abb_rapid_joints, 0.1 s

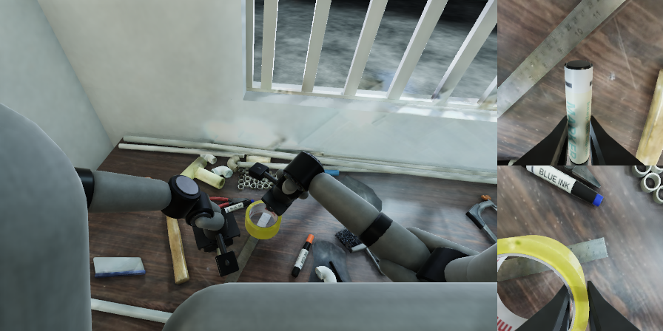R joints -10 16 -40 -108 -8 78 -28, 475 -3 91, 21 27 -94, 76 -64 -1, 14. L joints -54 48 -91 -101 -45 -8 -51, 358 140 78, -1 1 -100, -36 93 1, 17. Torso joints 680. Base. Camera 63 60 686, 70 0 -72, 0 -100 0
T_ROB_R: MoveAbsJ [-10.2,16.2,-40.1,-108.1,-8.3,78.2,-27.7], vmax, fine, tool0;
T_ROB_R: g_MoveTo 13.8;
T_ROB_L: MoveAbsJ [-53.7,48.1,-90.8,-100.6,-44.7,-8.5,-51.3], vmax, fine, tool0;
T_ROB_L: g_MoveTo 17.2;
Set_torso [680.0];
Set_base [0.0,0.0,0.0];

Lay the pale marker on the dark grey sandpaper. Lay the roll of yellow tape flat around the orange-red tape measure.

T_ROB_R: MoveAbsJ [-7.4,19.7,-36.6,-112.8,-7.4,79.5,-26.9], vmax, fine, tool0;
T_ROB_R: g_MoveTo 0.0;
T_ROB_L: MoveAbsJ [-53.1,45.8,-90.8,-101.2,-44.5,-6.4,-53.1], vmax, fine, tool0;
T_ROB_L: g_MoveTo 0.0;
